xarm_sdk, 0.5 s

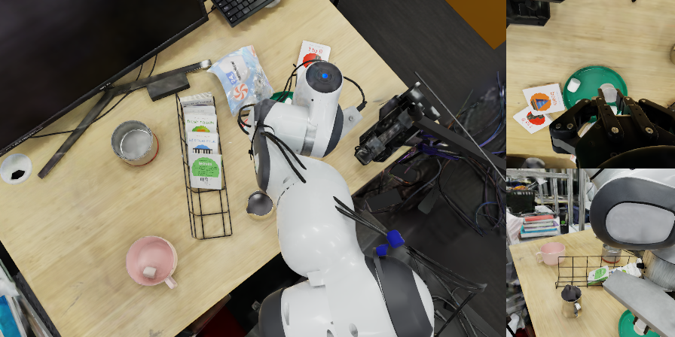R 469 -285 118, 3 -1 -100, 3 100 -1, 25. Camera 327 44 1170, 14 -15 -98, -71 -71 1
arm.set_servo_cartesian([469.5, -285.4, 118.4, -179.6, 1.5, 178.2])
arm.set_gripper_position(239)

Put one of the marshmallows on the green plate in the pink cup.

arm.set_servo_cartesian([463.7, -281.5, 120.6, -179.9, -0.3, 177.8])
arm.set_gripper_position(236)
